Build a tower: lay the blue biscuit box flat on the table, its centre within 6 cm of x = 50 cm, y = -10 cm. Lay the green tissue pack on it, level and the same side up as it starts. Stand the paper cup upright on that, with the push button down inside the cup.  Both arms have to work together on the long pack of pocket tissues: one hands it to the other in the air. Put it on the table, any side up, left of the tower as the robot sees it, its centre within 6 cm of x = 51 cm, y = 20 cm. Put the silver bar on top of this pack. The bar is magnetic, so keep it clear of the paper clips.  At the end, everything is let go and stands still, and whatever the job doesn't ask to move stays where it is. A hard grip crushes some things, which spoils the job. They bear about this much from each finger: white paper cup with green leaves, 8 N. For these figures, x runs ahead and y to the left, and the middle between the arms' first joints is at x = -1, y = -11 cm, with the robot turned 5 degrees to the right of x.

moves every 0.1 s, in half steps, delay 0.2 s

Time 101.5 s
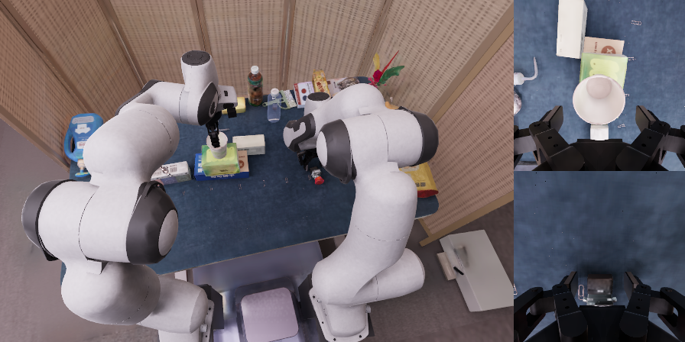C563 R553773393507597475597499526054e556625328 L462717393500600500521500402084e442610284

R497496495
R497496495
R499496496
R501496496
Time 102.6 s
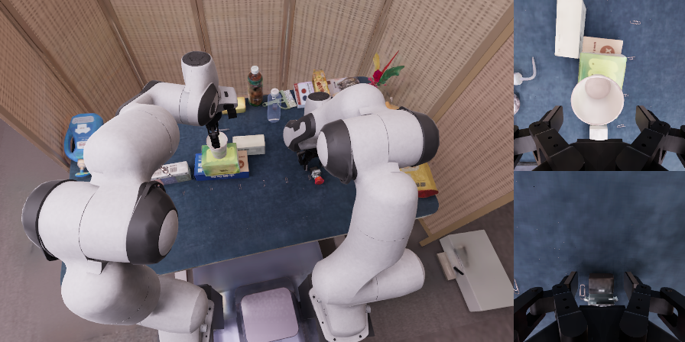C563 R553772393507597475597500526054e556625328 L462717393500600499521499402084e442610284

hold
hold
hold
hold
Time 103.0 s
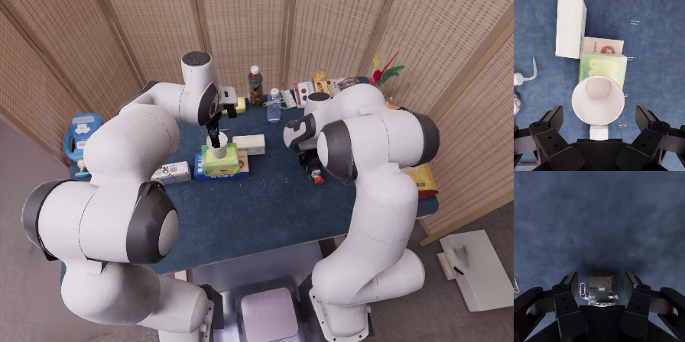C563 R553772392507597475597500526054e556625327 L462717393500600500521500402084e442610284

R500500500500500500460
R500500500500500500460
R500500500500500500460
R500500500500500500460
R500500500500500500468
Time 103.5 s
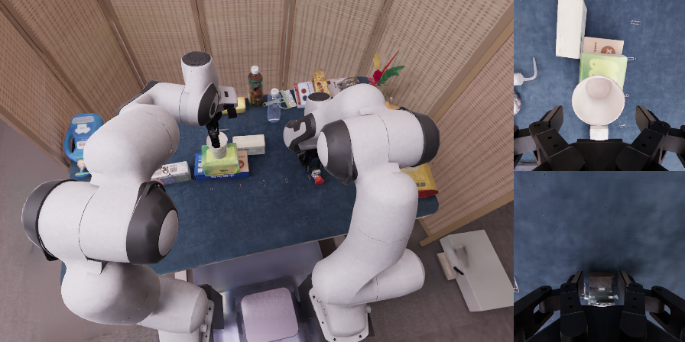C563 R553772392507597475597500526032e556625327 L462717393500600500521500402084e442610284

R500500500498500500474
R500500500498500500474
R500500502500500500474
hold
